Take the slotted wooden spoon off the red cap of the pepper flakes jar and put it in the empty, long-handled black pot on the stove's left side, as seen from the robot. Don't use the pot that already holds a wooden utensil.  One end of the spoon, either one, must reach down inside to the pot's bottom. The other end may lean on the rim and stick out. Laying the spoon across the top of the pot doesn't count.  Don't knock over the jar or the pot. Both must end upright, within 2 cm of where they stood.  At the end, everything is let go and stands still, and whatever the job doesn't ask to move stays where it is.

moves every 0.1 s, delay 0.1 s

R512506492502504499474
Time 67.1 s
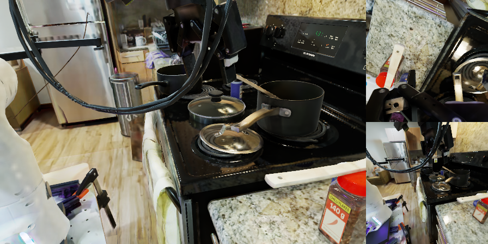C527 R509538341521598502445510583088e377461320

R523512485503507498474
R533516478504510497476
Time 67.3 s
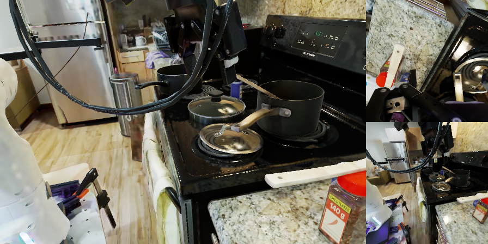C527 R510538340522598502446510583081e378460320

R538521474505513497486
R541523474505514497500
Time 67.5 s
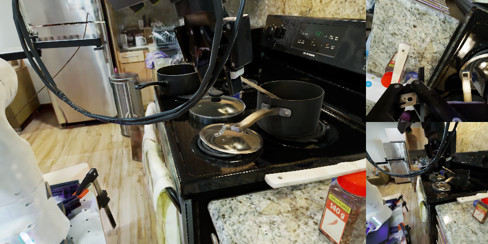C527 R514541337523597504450509586064e381459321

R541522475505514497500
R542524476505514497500
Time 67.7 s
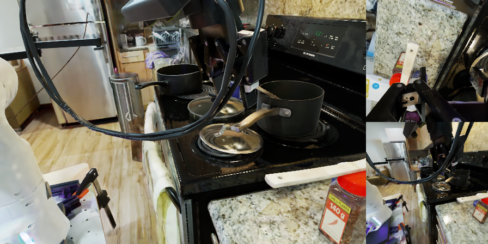C527 R520544334525597505455508589062e386457322

R541525477505514496500
R539525479505513497500
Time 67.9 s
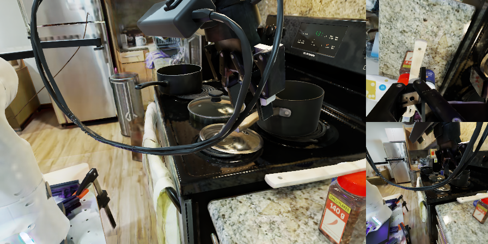C527 R525548331527596505461506592062e391455323

R529519484504510498500
R525517489503509498500
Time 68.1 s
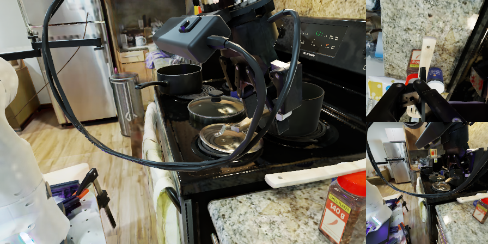C527 R530551328529596506466504594062e397454325

R521515494503508498500
R519515496503507497500
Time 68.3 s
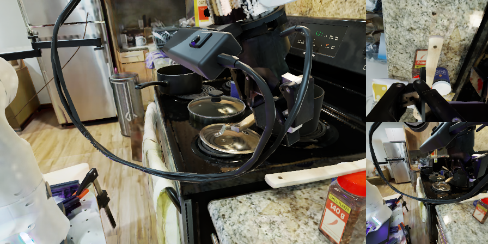C527 R533554326530595506470504595062e401453326

R516514497503506498500
R514512497503506498500
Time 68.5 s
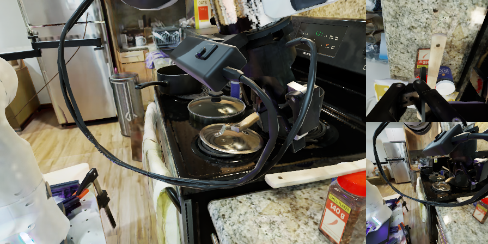C527 R535557325531595506473503596062e404452326

R512510498503505498500
R512508498502505498500
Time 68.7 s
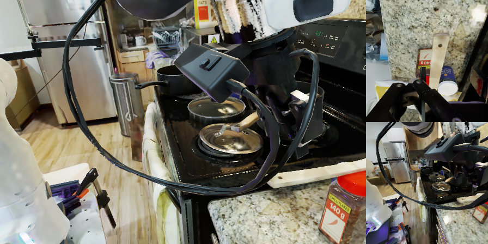C527 R536559325531595506475502597062e407452327

R511507498502504498500
R511507498502504498500
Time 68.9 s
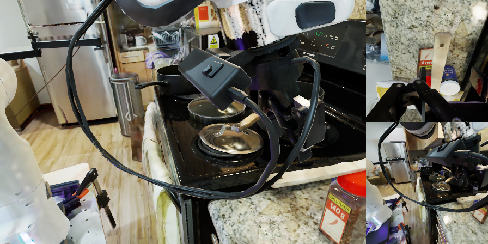C527 R537560325532595506476502597062e408452327

R510506498502504499500
R508504499502503499500
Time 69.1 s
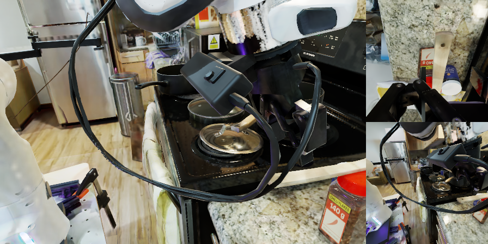C527 R538561325532594506478501597062e410452328

R507501499
R506500500
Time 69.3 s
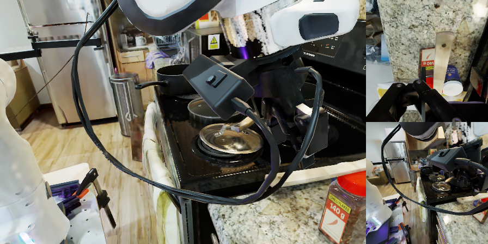C527 R538562324532594506479501598062e411452328

R505499500
R505499500
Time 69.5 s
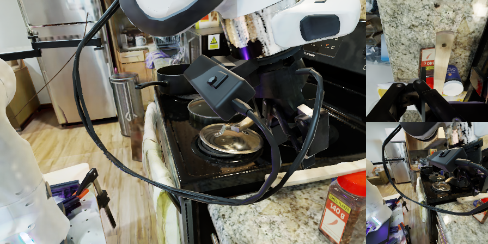C527 R539562324532594506479501598062e411452328

R504499499
R503499499
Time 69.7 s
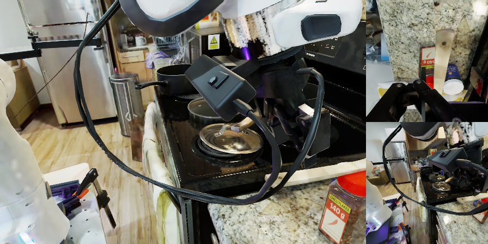C527 R539562324533594507480500598062e411452328

R501500500
hold
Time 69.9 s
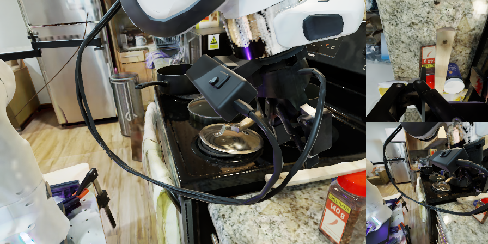C527 R540562324533594507480500598062e412452328

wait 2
R505511500
R509520501
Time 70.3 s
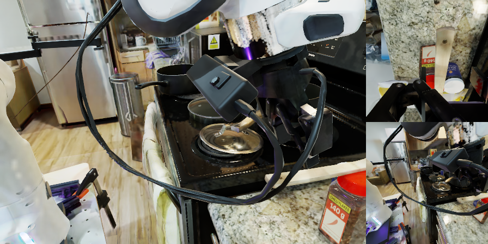C527 R540562324534594507480500598062e412452328

R510523501
R510525500
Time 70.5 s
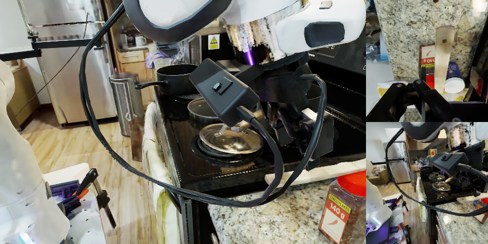C527 R541564325534594508481499598062e414452328

R509522499
R509518499
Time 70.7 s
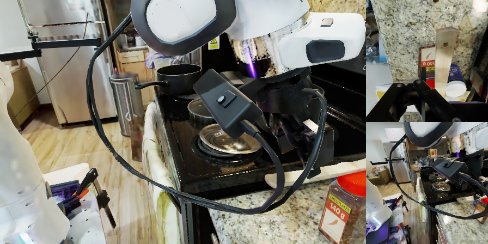C527 R542568325534594508481499598062e418452330

R508515498
R507512499
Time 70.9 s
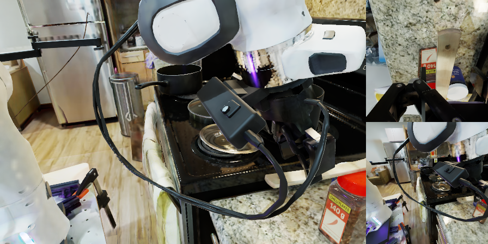C527 R543571325534594507481499598062e421452331

R505509499
R504508499
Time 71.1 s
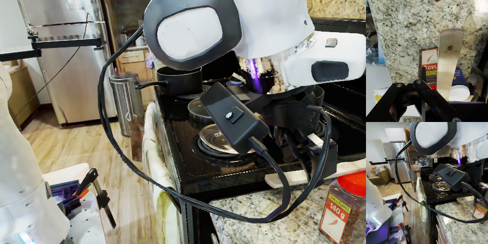C527 R544573325533594507481499598062e424453332

R504508499
R504509499
